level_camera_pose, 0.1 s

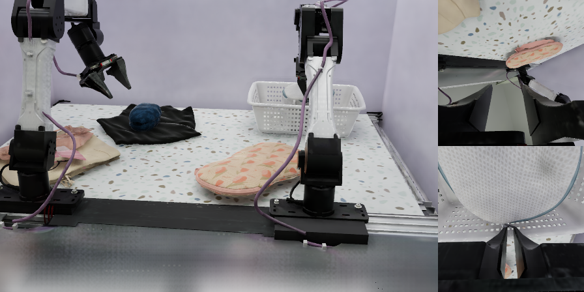R 267 424 1433, 12 94 33, 99 -7 -15, 13. L -260 360 1271, 48 84 -24, 74 -25 62, 51. Camera 547, 0 37 93, 100 -1 0
R567606608512594533599493485013 L435590568548584476574475562051

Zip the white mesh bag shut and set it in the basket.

R564607609505594533599499488000 L435590568549584476574475562052
